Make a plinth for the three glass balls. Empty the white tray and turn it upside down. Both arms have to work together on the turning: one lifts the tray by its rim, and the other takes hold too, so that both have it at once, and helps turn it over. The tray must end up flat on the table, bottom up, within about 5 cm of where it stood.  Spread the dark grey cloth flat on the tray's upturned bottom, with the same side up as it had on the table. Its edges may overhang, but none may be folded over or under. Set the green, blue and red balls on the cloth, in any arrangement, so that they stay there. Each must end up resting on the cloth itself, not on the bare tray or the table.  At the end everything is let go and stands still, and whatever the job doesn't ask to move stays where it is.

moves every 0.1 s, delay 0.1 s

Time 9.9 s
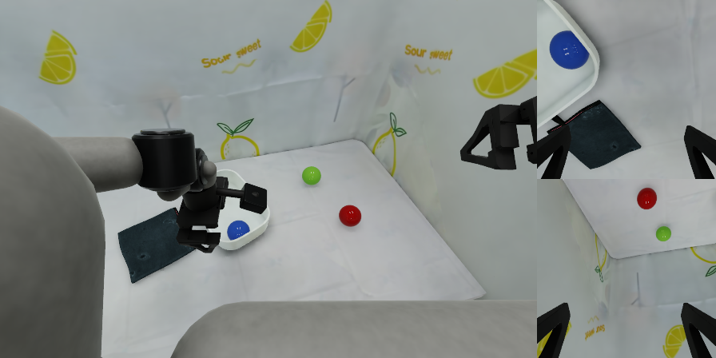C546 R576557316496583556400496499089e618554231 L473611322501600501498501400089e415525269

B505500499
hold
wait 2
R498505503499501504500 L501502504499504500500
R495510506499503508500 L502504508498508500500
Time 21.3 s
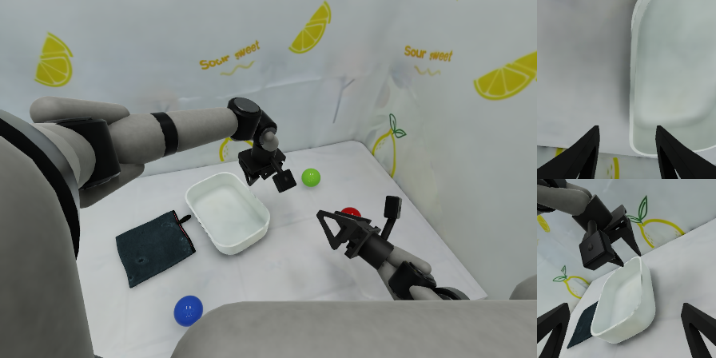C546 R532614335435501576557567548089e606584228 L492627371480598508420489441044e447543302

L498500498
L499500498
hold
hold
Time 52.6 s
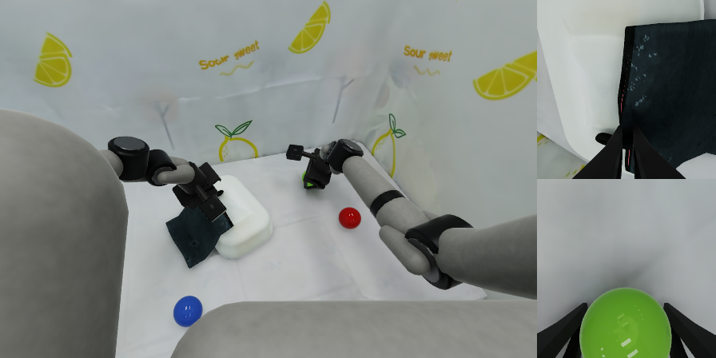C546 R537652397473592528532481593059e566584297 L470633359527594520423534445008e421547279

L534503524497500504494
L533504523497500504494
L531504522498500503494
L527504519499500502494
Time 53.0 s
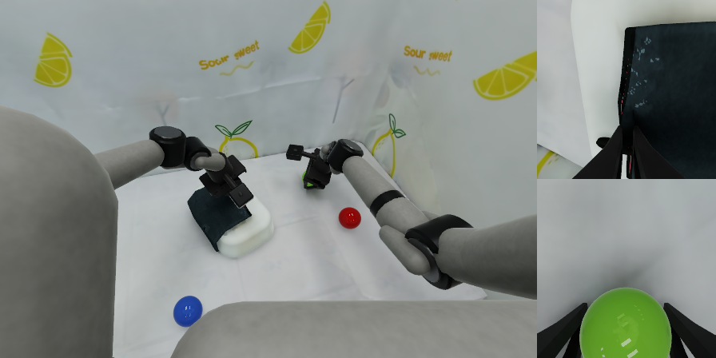C546 R537652397473592528532481593059e566584297 L484636369521597514421525444008e431555289

L523504517499500502494
L517504513
L514502510499500501494
L510501507
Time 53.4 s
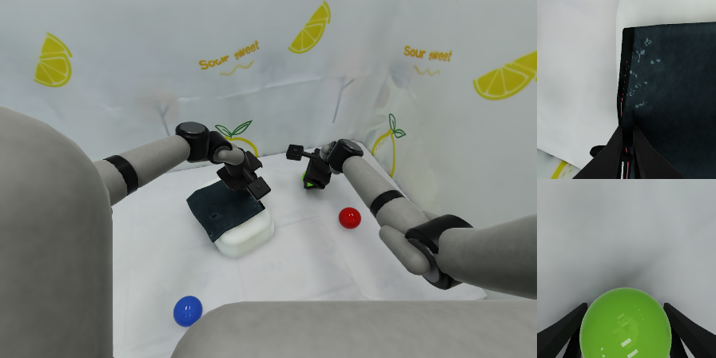C546 R537652397473592528532481593059e566584297 L492638374518598512421522443008e440559296

L507500506
L503500503500500501524
L500500501500499501524
L499499500500499501518
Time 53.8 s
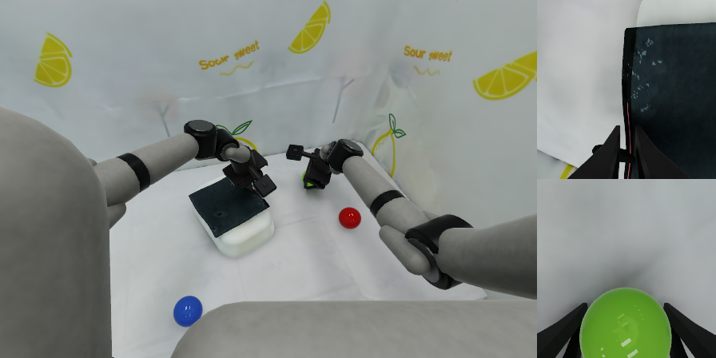C546 R537652397473592528532481593059e566584297 L495638376517598512420521443019e443560298

hold
hold
hold
hold
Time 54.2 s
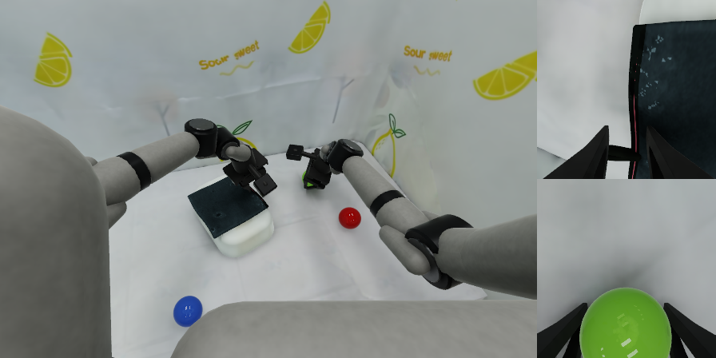C546 R537652397473592528532481593059e566584297 L495638377517598512421521443029e443560298

hold
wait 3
R499489500 L498488499
R497478499 L497476499
R490459498 L487472482497497500508
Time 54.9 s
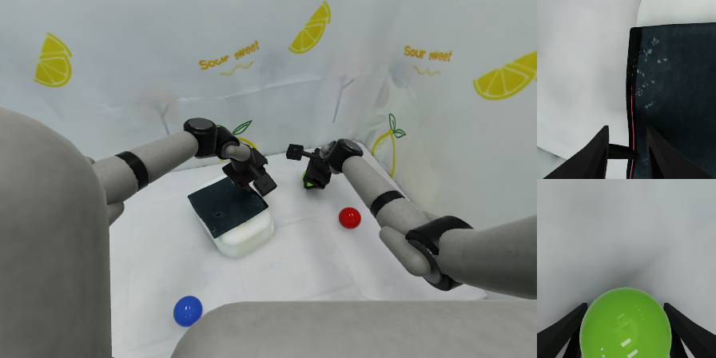C546 R537652397473592528533482593059e566584297 L494637376516598512421520443029e442560297

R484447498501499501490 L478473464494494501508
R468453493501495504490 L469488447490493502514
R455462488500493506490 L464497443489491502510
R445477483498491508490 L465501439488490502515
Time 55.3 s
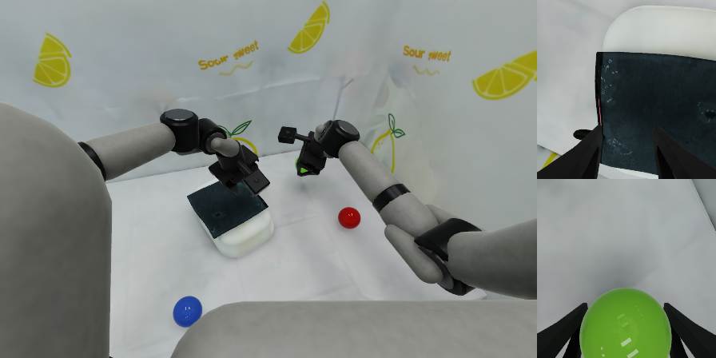C546 R528634394470591527530482594058e569585296 L487626361515599505425515436042e429549289

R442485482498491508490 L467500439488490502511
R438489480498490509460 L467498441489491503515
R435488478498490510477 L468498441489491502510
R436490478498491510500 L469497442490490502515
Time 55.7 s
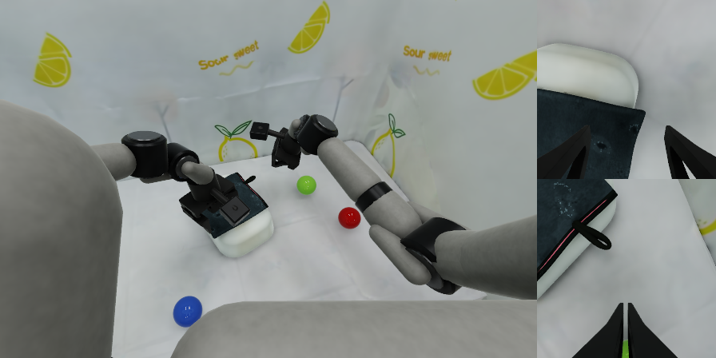C546 R509628389459589523521485597003e564585296 L477627339513599491432502426058e420539277

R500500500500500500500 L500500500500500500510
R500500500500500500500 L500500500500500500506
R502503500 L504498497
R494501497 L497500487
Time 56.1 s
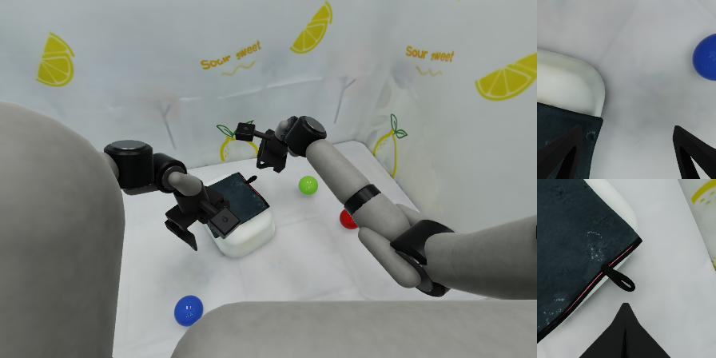C546 R494625382453586519518488598000e556584293 L467625325512598485436496423071e413533269

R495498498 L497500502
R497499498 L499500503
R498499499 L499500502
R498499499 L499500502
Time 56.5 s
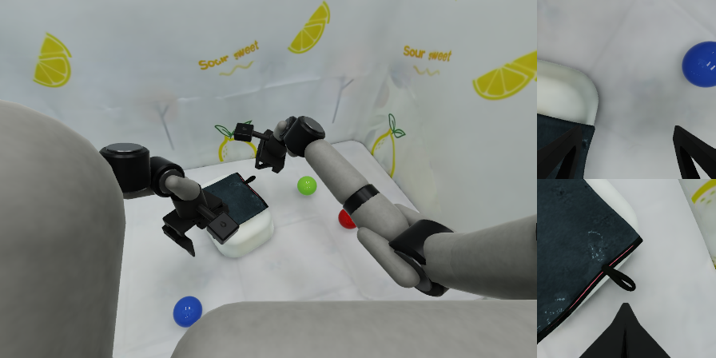C546 R497627385452586519517488598000e560586296 L471627326512598484436495423072e417533270

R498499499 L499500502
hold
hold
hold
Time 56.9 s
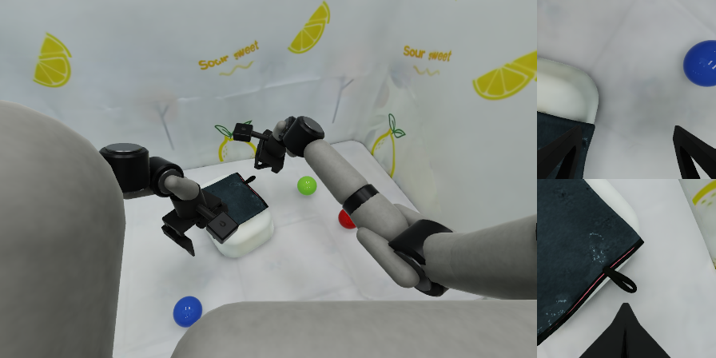C546 R496627385452586519516488598000e560586296 L471627326512598484437495423072e417533270

hold
R512499499499504501540
R523500498499509502540
R545503497498517503540
R562510495496522504540
R570512494496525504539
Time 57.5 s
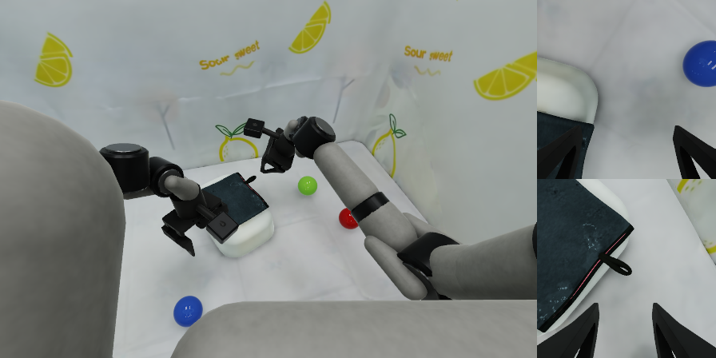C546 R505625384451584525531490595049e564590292 L471627326512598484437495423072e417533270

R569511492496525504525
R563508492496523504509
R558507494497521504500
R541506495498515502500
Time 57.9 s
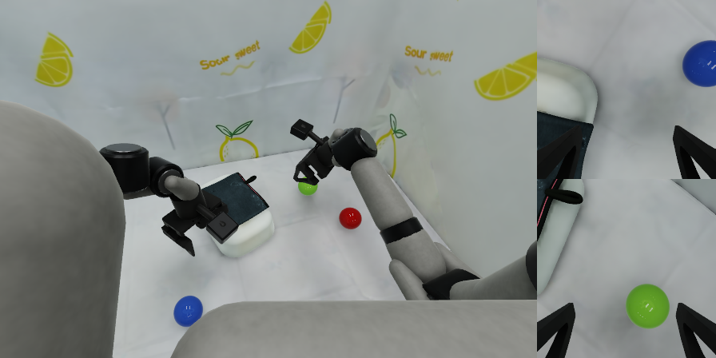C546 R531627382456582537561497579080e571597282 L471627326512598484437495423072e417533270

R528505496498510501500
R514503497499504500500
R509500500
R504501499
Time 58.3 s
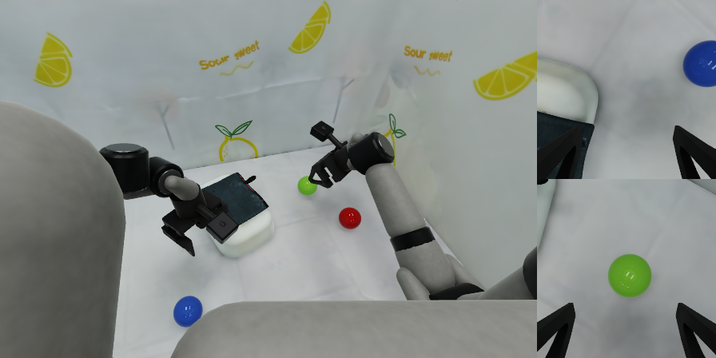C546 R540628381459582540569500572080e572599279 L471627326512598484437495423072e417533270

R504501499
R504501499
R504501499
R503501500
R503500500
R502499500
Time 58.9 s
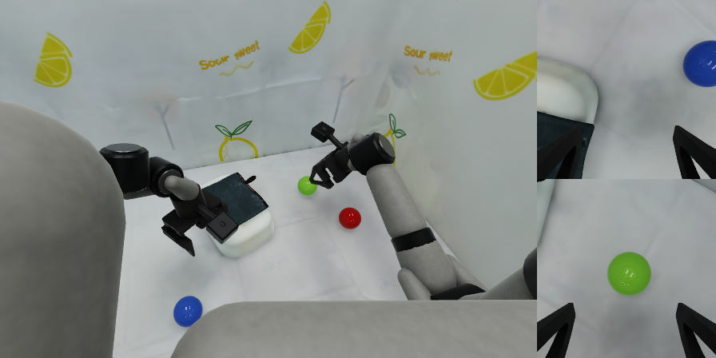C546 R540628381459582540569500572080e572599279 L471627326512598484437495423072e417533270

hold
hold
hold
R498511503
R496522506
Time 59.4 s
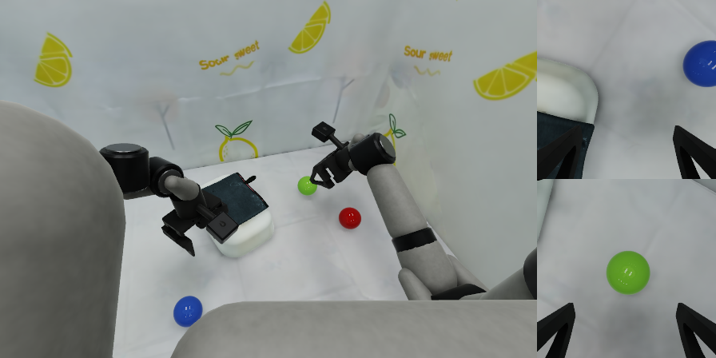C546 R541629381460582540570499571080e572599278 L471627326512598484437495423072e417533270

R489539509
R482546512500500502500
R481538513
R481526512
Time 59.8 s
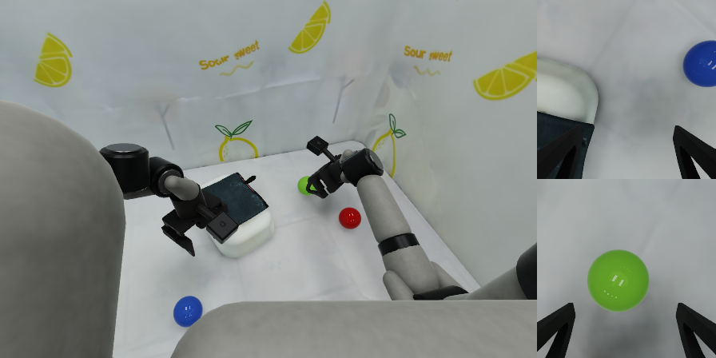C546 R539644385461583541571499571080e566600279 L471627326512598484437495423072e417533270

R483514512
R486509511
R489504511
R490504509
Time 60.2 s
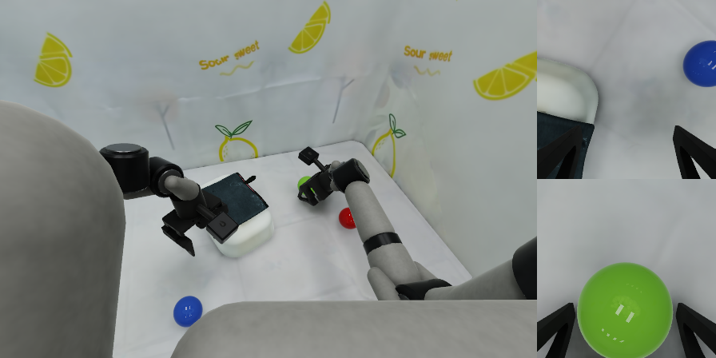C546 R535654387460583540571500570080e561599282 L471627326512598484437495423072e417533270

R493499505500499501460
R496494503500499501460
R496495501500499500460
R497496502501499500460
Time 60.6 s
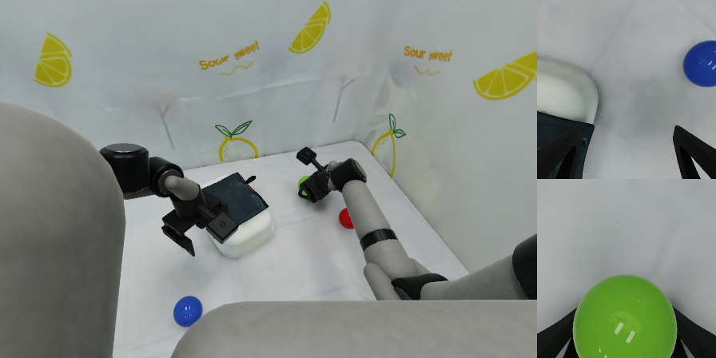C546 R534655389460582540571500570058e559598283 L471627326512598484437495423072e417533270

R497496502501499500460
R496496502501499501460
R496496501
R497497501
R498497501
R499497501
R498497501
R498497501
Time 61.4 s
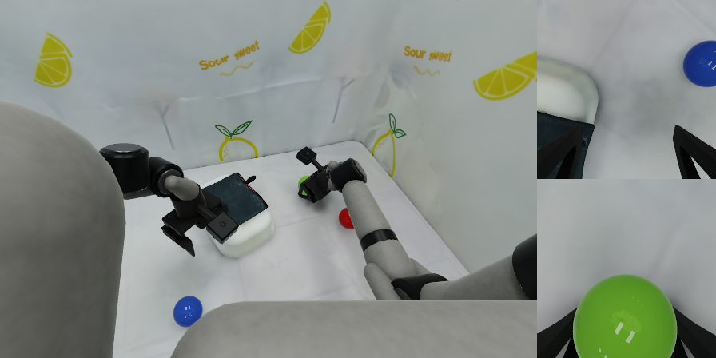C546 R534655389460582540571500570059e559598283 L471627326512598484437495423072e417533270

R499498501
R499498501
R498498500
R498499500
R499499501
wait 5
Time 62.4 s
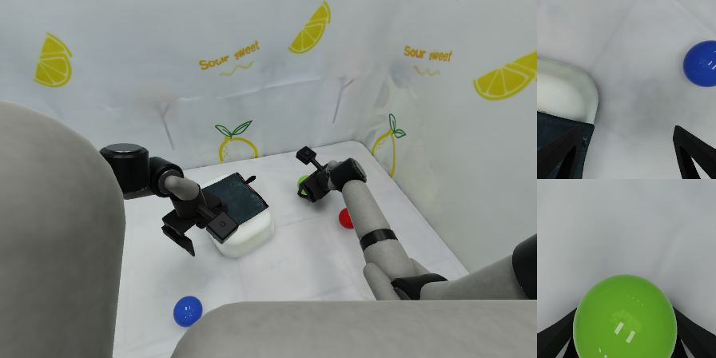C546 R534654389460582540571500570059e559598283 L471627326512598484437495423072e417533270

hold
hold
R500498500500500500514
R500498500500500499508
R501498501500500499507
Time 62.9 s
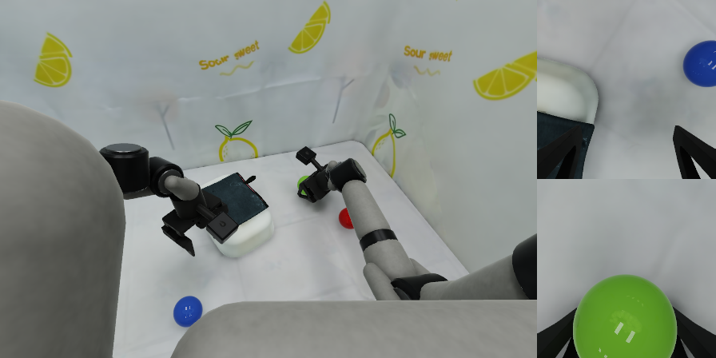C546 R534654389460582541571500571062e559598283 L471627326512598484437495423072e417533270

hold
R501503497
R501504497
R499499499
R498495501
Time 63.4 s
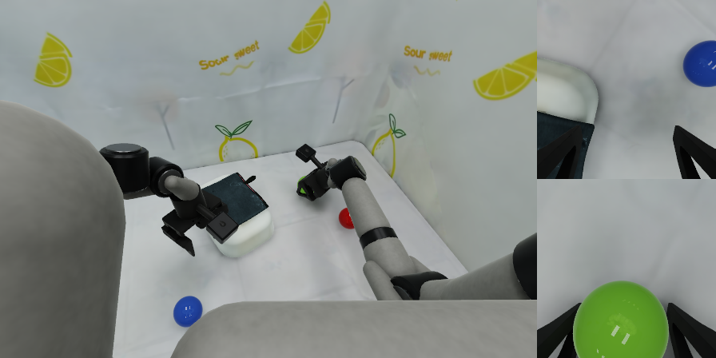C546 R533653390460582541571499571065e559598284 L471627326512598484437495423072e417533270

R498494501
R500493502
R500494502
R500497501
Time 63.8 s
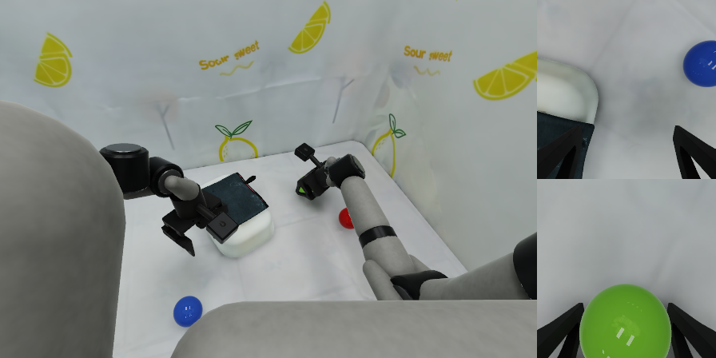C546 R532652390459582541570500571065e559598284 L471627326512598484437495423072e417533270

R501499501500501500460
R501498501500500500460
R501498501500500500460
R500499501500500500460
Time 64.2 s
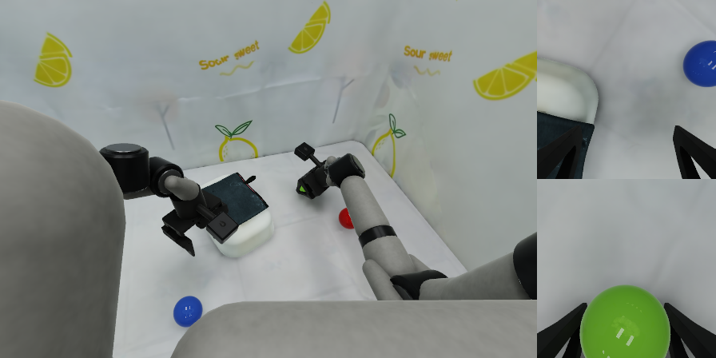C546 R532652390459582541571500571059e559598284 L471627326512598484437495423072e417533270

R500499501500500500460
R501498501
R500498501
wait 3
R498487500 L496499492499499500500
R496476499 L492499484497497500500
R488456500 L485498470495495501506
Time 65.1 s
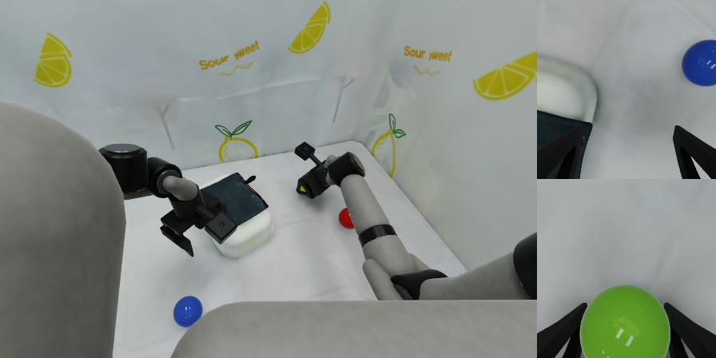C546 R532650389459582540571501570059e559597284 L470627325512598483438494422072e417532269

R483446499 L481498460493494501506
R466453495503495499490 L479497460493493501507
R452466492504492498490 L480497466494494501505
R441483486502490499490 L488497475496496501500
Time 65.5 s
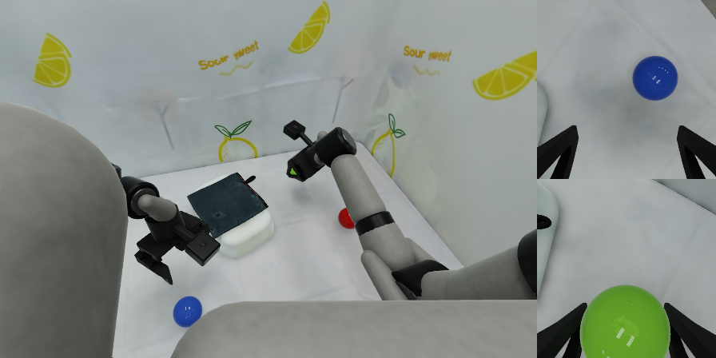C546 R524633389459582540570499572059e560596286 L463627312513596476444487418078e415526262

R439488486502490500490 L493498482497497500500
R438487488504490499490 L499498491
R438487489505491499490 L500498496
R442489490504492499490 L503498498
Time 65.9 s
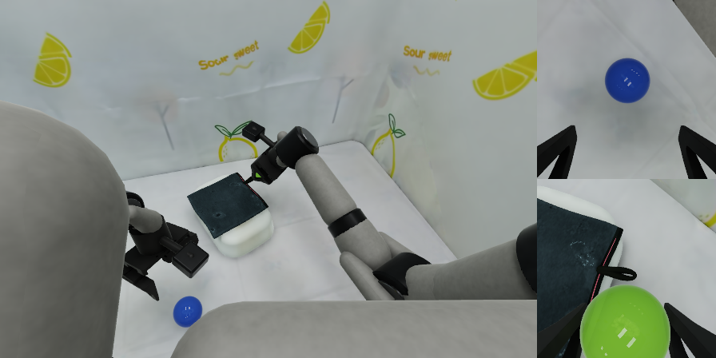C546 R496628382454582535556496583059e552594288 L458627305513595473449483416080e415522258

R447491492503493499490 L503498498
R464501496503495500490 L503498498
R476510498503497501490 L503498498
R490517499 L502499499
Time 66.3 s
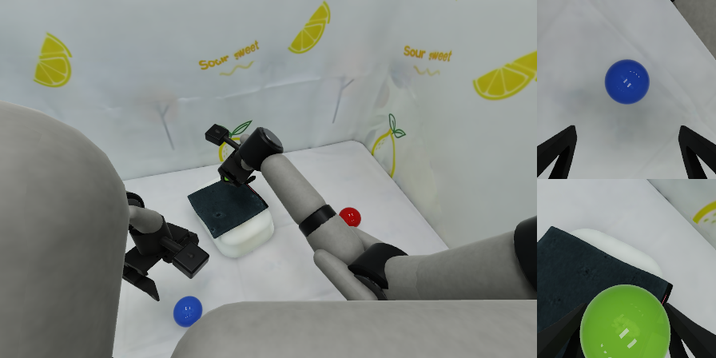C546 R478626379452581534548492587059e544591289 L459627305513595473448483416080e415522258

R496519497
R500514500
R498509500
R497501502
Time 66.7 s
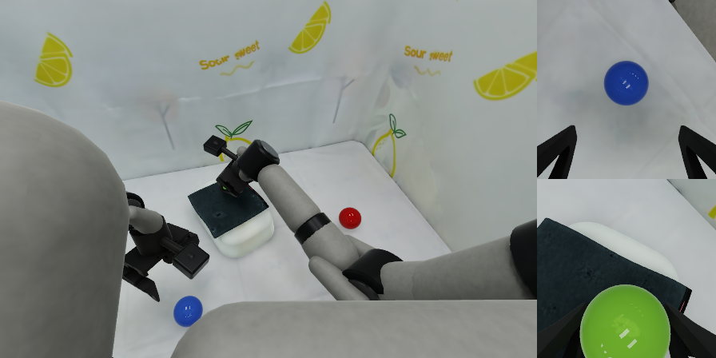C546 R477634378452581533548492588059e542592288 L459627305513595472448483416080e415522257

R498499501
R499499501501500501515
R499499501501500501515
R499499500500500501514
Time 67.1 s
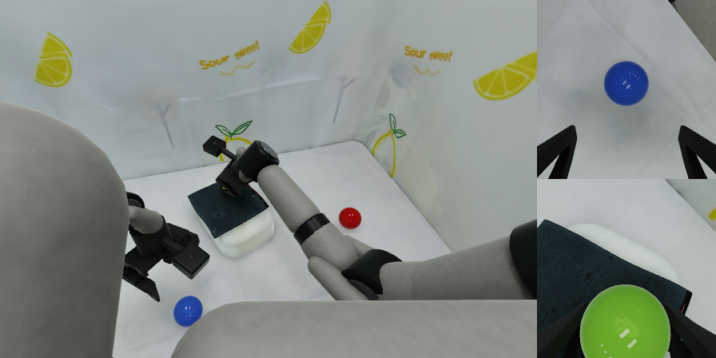C546 R476634378452581533547492588059e542592288 L459627305513595472448483416080e415522257

hold
hold
hold
hold
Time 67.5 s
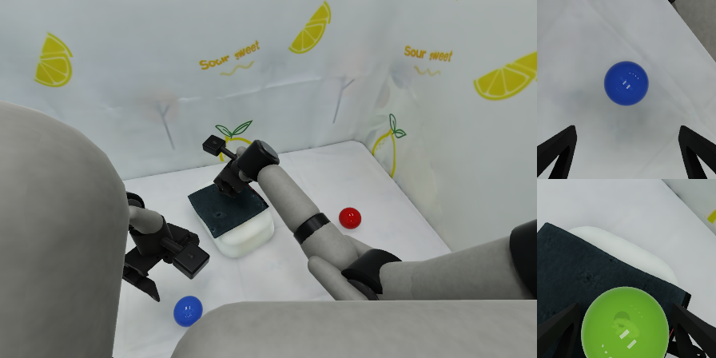C546 R476634378451581534547492588072e542592288 L459627305513595472448483416080e415522258

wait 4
R505490497 L502510497
R511480494 L503522494
R524471486499500498500 L504537490
R536468481498500497500 L504547488
R553483482498501495500 L503542489
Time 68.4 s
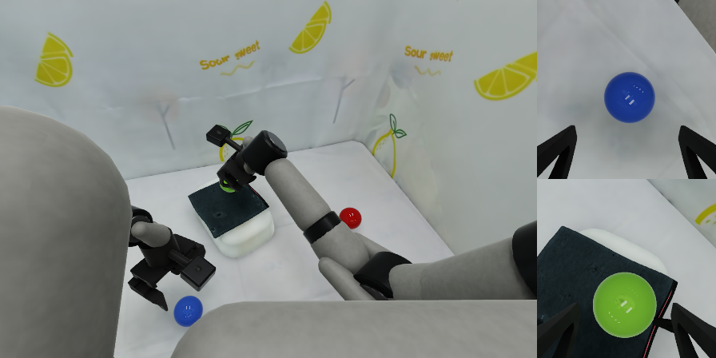C546 R479625376450580534548493587072e546593287 L461633303514595473447484416080e415526259

R564501484496502494500 L504534490
R569514483494503493506 L500524494
R570515483493503493506 L499519497
R569511484494503494505 L498515497
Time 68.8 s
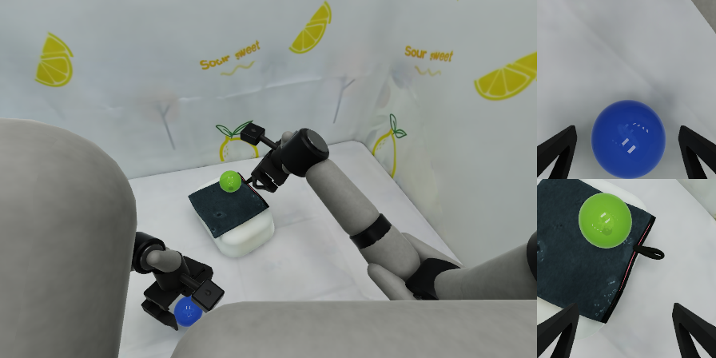C546 R504620369456584532550494586075e567594285 L464648298515595472448484416080e415536263

R567510482494502495500 L498514497
R567510482494503495500 L497508499501500502460
R567512480493503494500 L496502501501500502460
R566514478492503494505 L496499503501500501460
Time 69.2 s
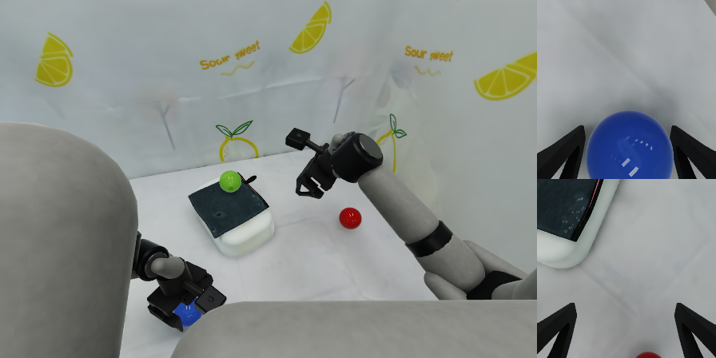C546 R531622364463588529553495585078e585593279 L464652297514595472448484416063e415538264

R566511480493503495505 L495500503500500501460
R560510481494502496505 L496500502500500501460
R554511481494501496500 L496500501500500501460
R537510484494500497500e525485486 L496500501
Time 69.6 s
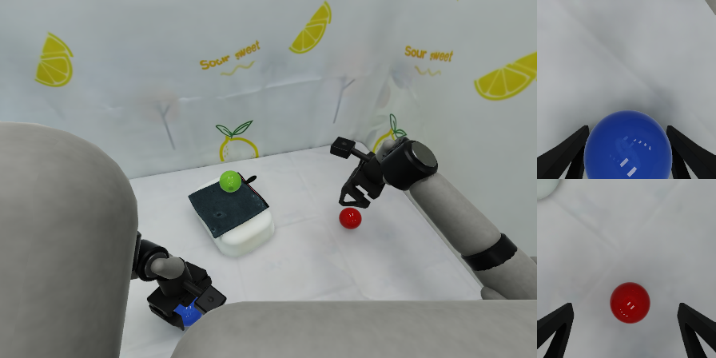C546 R556624358470592524557497582083e599590270 L464652297514595472448484416060e415538264

R525508488496500498500e521484493 L497500501
R512504494 L497501501
R507500500 L497500501
R501500499 L497500500
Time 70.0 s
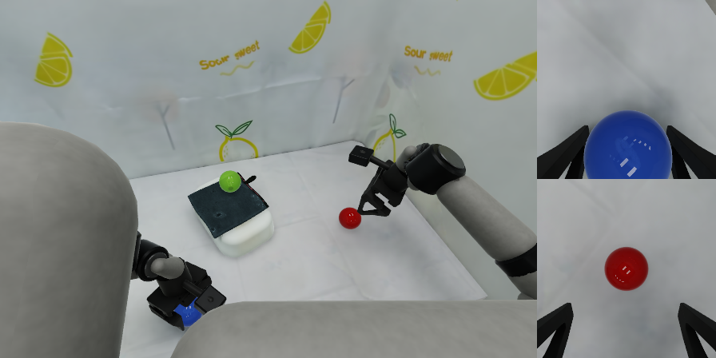C546 R565627354471593520558501582083e606586266 L464652297514595472448484416060e415538264

L497500500
hold
R501501499
hold
R499510500 L499489500
R498518501 L500478500
R497532503 L501457501
R492543503 L505442503
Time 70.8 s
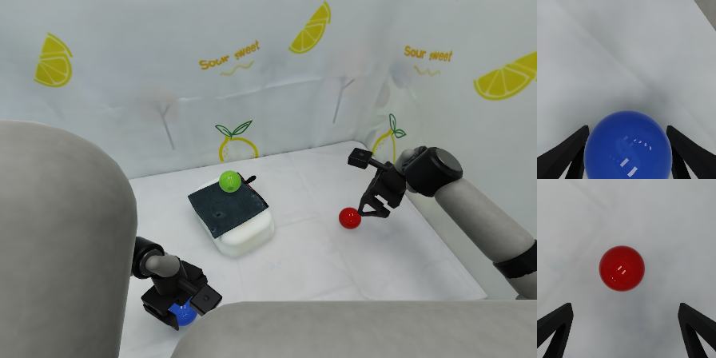C546 R565629355472594521557499582083e605587266 L462649297513595471448482416060e415536263

R489543503 L504436507502499500490
R487536504 L503436509501498500490
R489525505 L507448528501490499490
R491519505 L509460548503484499490
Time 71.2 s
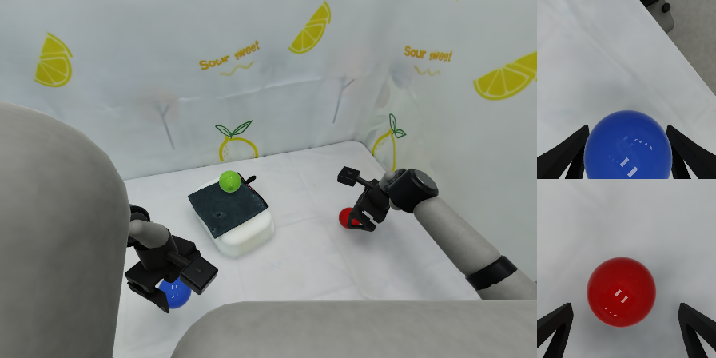C546 R563645357472594520557500582083e598593265 L463627298513595471450481415060e415520255

R493515503 L513476561504481500490
R494513502 L517486560502480499490
R494511502 L519490561501479498490
R494511502 L519489562502480498490e510518538
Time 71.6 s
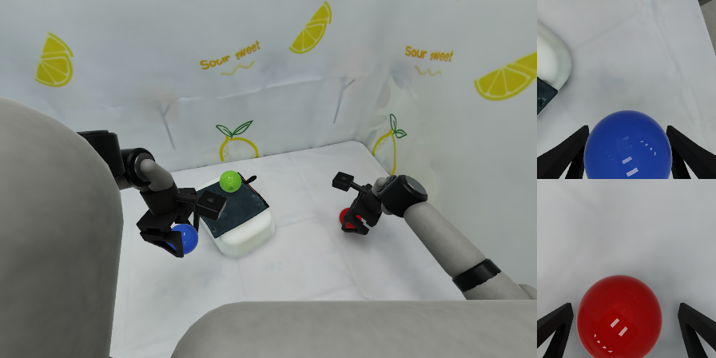C546 R561651358472594520557499582083e595595266 L465616320520596478476483404060e416522262

R496505501499500500460 L519488563503480499490e514517539
R497500499499500500460 L519485566504480499490
R499498499500501500460 L521495562503481498490
R500499499500501500460 L518505559503481499490
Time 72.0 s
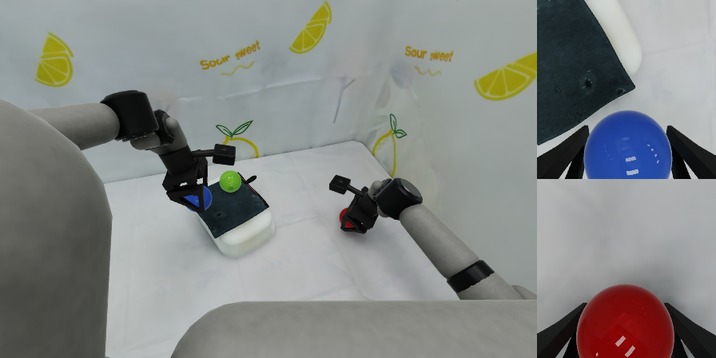C546 R560654358472594519557500582059e593596266 L469614344525596486508484402060e420531276

R499498500500500500460 L515525534502490498490
R499498501500500500460 L513538514502498498490
R498498501 L507539501
R498499500 L503532501
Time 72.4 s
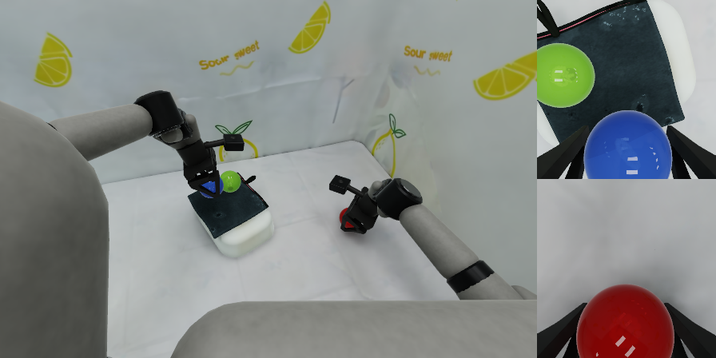C546 R560654358472594520557500582059e593596266 L472624360528596493526486404060e427542287

L505519503
L505510507503501500490
L504506506
L504504505
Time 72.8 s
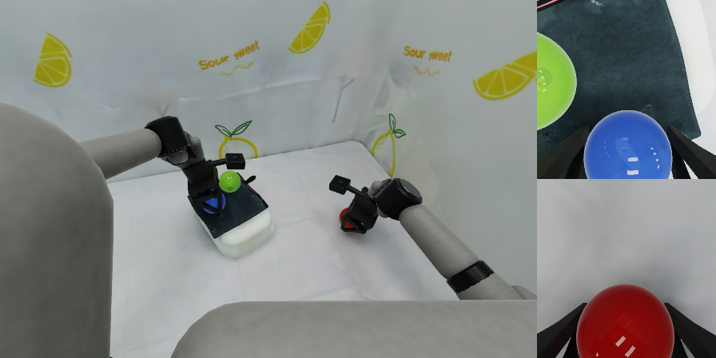C546 R560654358472594520557500582059e593596266 L472634358528596492526484405060e428548288

L504500505
L504498505
L503497505502501500516
L503497505502501500516
